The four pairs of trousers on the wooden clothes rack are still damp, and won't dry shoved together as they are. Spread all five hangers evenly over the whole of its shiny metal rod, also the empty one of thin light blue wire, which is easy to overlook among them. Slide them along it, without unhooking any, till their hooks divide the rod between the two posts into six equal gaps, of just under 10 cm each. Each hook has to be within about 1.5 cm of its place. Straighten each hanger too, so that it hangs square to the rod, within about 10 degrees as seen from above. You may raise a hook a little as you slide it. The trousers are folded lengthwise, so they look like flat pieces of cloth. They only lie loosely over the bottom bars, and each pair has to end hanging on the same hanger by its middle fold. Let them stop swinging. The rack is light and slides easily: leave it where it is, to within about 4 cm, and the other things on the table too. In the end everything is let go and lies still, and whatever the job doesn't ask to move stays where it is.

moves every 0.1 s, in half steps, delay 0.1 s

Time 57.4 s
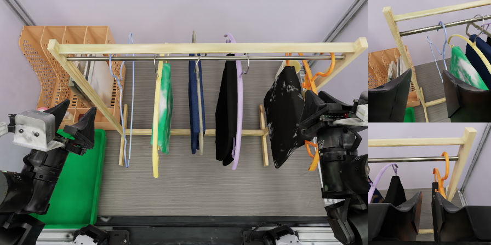C568 R565606308502494600600501498023 L444607301524494597597510477049

R517516511494484506500
R520518511494486506500
R509514508494486506500
R504512507496486504500
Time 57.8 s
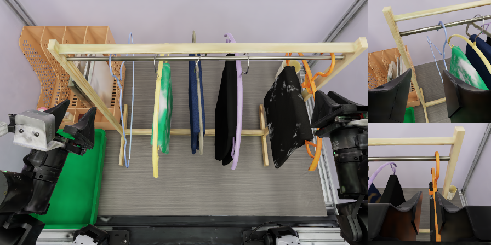C568 R570607308500495600600501500023 L444607301524494597597510477049

R504510507496488504500
R507508507499490504500
R509508505499492504500
R509506505499494504500
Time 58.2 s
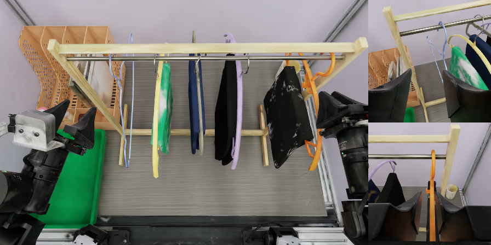C568 R572608308497496600600502503023 L444607301524494597597510477049

R506504506499494504500
R503504506500494506500
R500504506500496506500
R499502507500496506500
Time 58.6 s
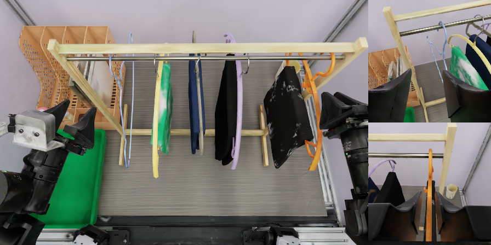C568 R573608308495496600600502505023 L444607301524494597597510477049

R499502507
R502500507
R502500507
R502500507
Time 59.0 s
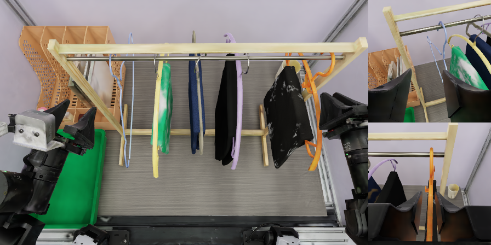C568 R573608308495496600600503506023 L444607301524494597597510477049

R499500507
R500500506
R501500504
R501500504
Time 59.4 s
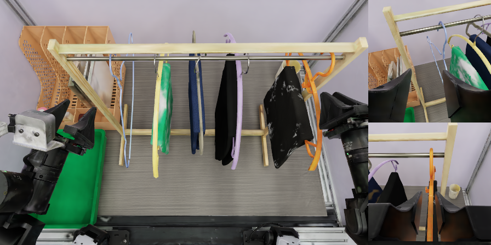C568 R573608308494495600600504506023 L444607301524494597597510477049

R501502504
R501502504
hold
hold
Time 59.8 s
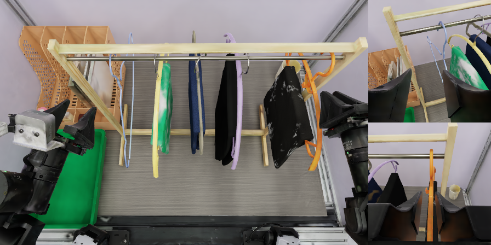C568 R573608309494496600600504506023 L444607301524494597597510477049

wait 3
R500502508
R500504517
R499508541
R498512562
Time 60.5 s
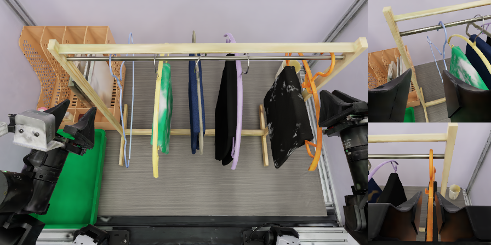C568 R573608311494496600600504506023 L444607301524494597597510477049

R499516579
R499516585
R496508565501502499490
R495498545504502499490
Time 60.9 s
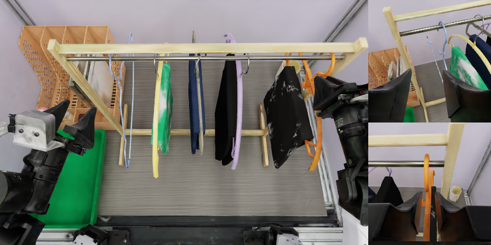C568 R574613324494499600600505506021 L444607301524494597597510477049

R495486520507502498490
R497476503508502497500
R496476496507502498500
R496480496507502498500
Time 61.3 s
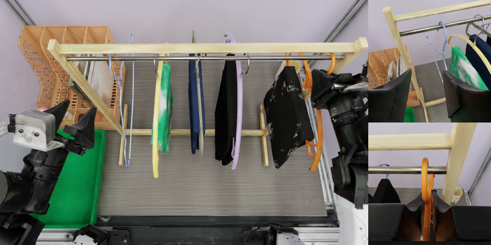C568 R574614327494499600600505506012 L444607301524494597597510477049

R496480496507502498500
R496480496507500498500
R497484494
R500486494
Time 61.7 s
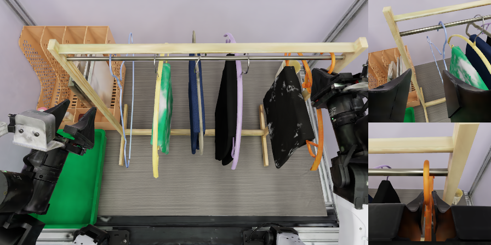C568 R573613327494497600600505506012 L444607301524494597597510477049

R500488494
R500490494
R500490494
R499494496501500499489
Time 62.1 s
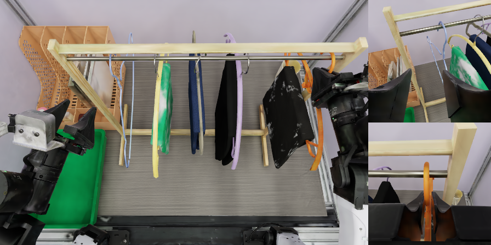C568 R573612327494497600600505506012 L444607301524494597597510477049

R499494496501500499489
R499498496500500500494
R500498497500500500495
R499498496500500500495
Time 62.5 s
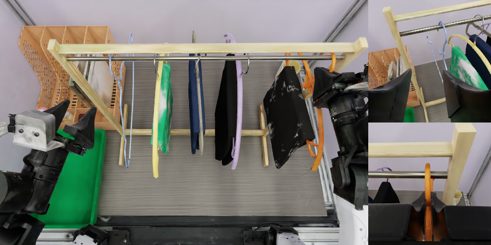C568 R573612327495496600600504506006 L444607301524494597597510477049

R491490497
R484484496
R467482496
R456480502
R451480505506504500495
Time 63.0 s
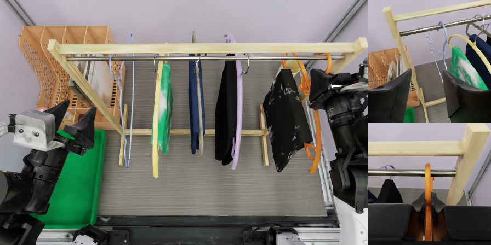C568 R568612326493499600600504507006 L444607301524494597597510477049

R452480507507506501495
R469480506507508501495
R479482507507508501495
R485484507507510501495
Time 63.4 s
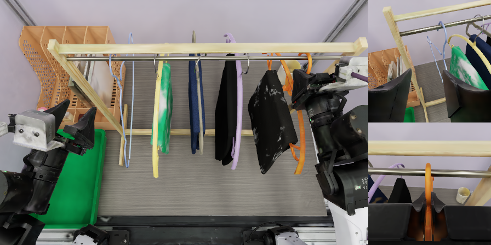C568 R560612325493500600600504507006 L444607301524494597597510477049

R485484507507508501495
R485486507507506501495
R489486509507504501495
R487490510507502501495
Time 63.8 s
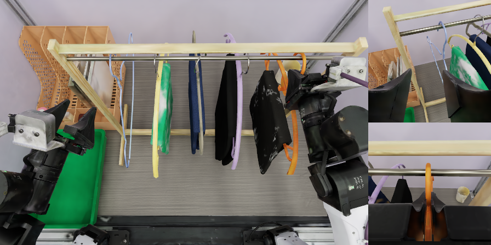C568 R558612325496500600600503504006 L444607301524494597597510477049

R483494509507500501495
R480498509507500501495
R485498510507500501495
R492500511507500501495
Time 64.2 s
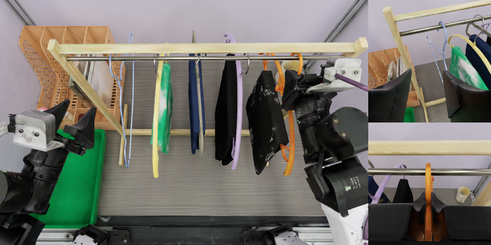C568 R555612325496499600600503504006 L444607301524494597597510477049

R495500511506500503495
R496498510506500503495
R496498510
R497498509
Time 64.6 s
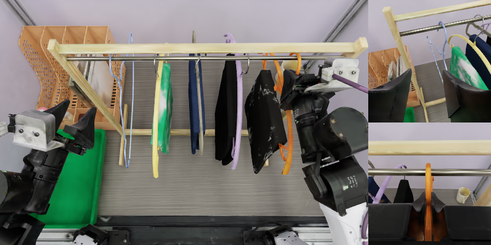C568 R555612325496499600600503504006 L444607301524494597597510477049

R497498509
R497498506
hold
hold
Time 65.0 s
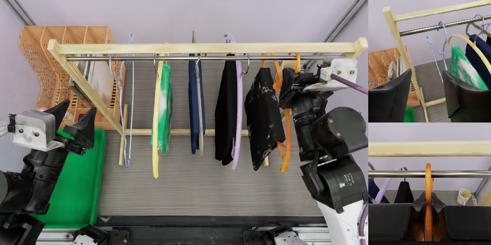C568 R555612326496497600600503504006 L444607301524494597597510477049

hold
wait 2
R500498500500500500525
R500498500500500500525
R500500500500500500522
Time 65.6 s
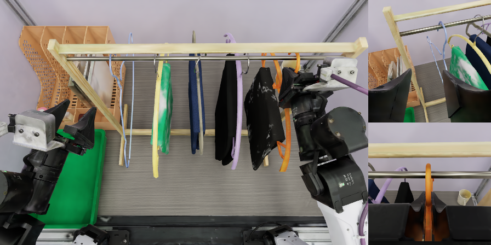C568 R555610327497494600600504504028 L444607301524494597597510477049

R501512499
R501518499491500497500
R501518499491500497500
R501518499491500497500
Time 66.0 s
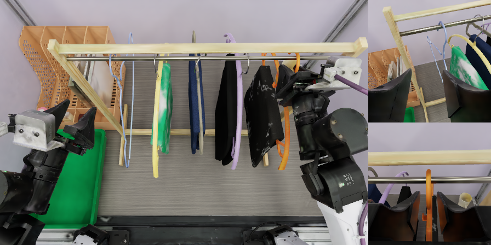C568 R555610327496493600600504504030 L444607301524494597597510477049

R501514484493500499524
R501506473496500499524
R503494445499500499518
R506486422
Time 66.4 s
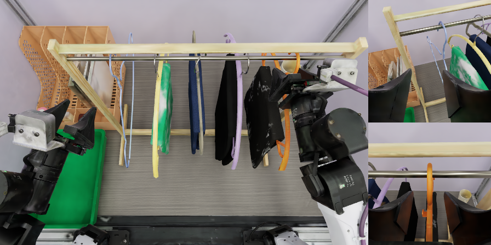C568 R554611324496496600600503505054 L444607301524494597597510477049

R510488423
R510496432
R510510452494504497500
R505522466490504496500
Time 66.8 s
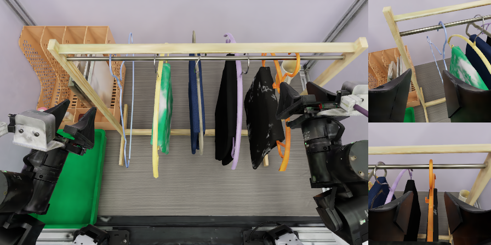C568 R555605311495491599600505506054 L444607301524494597597510477049

R505524474489504495500
R505520477491504495500
R505516480493504496500
R507508481497504497500
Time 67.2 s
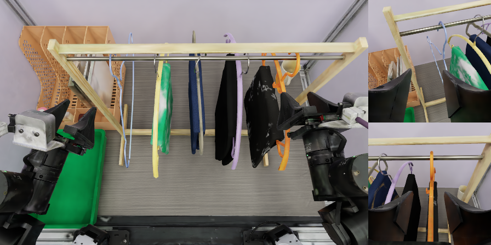C568 R554606307495495600600504505054 L444607301524494597597510477049

R505506483
R505506483
R504508484497504497500
R504508490496504496500
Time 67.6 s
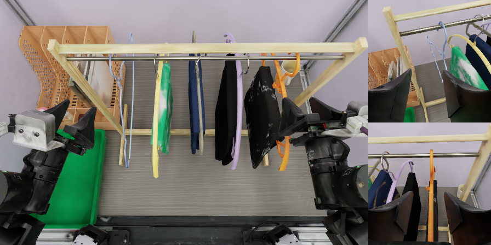C568 R555606303495494600600505505054 L444607301524494597597510477049

R504510496496504496500
R504510501496504496500
R504506501
R503504503
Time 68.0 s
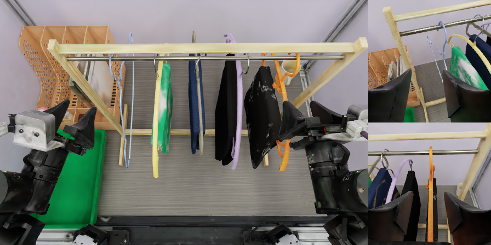C568 R555606302496495600600504504054 L444607301524494597597510477049

R501504501
hold
hold
hold
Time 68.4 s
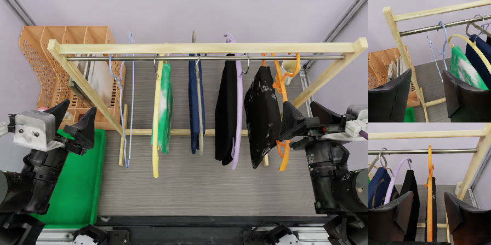C568 R555607302497496600600504503054 L444607301524494597597510477049

hold
hold
hold
hold
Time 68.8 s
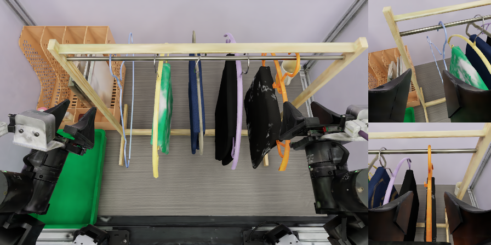C568 R555607302497496600600503503054 L444607301524494597597510477049

hold
hold
hold
hold
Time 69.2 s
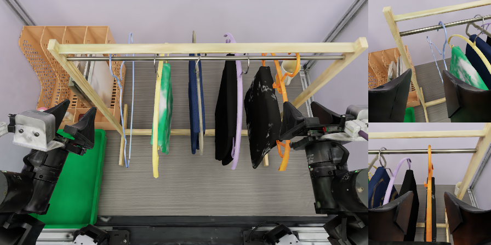C568 R555607302497496600600503503054 L444607301524494597597510477049

hold
hold
hold
hold
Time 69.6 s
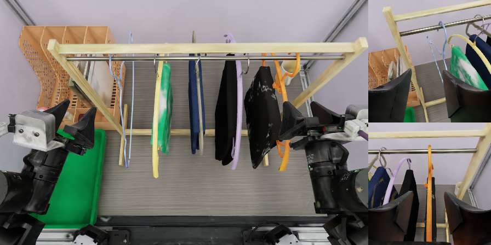C568 R555607302497496600600503503054 L444607301524494597597510477049

done
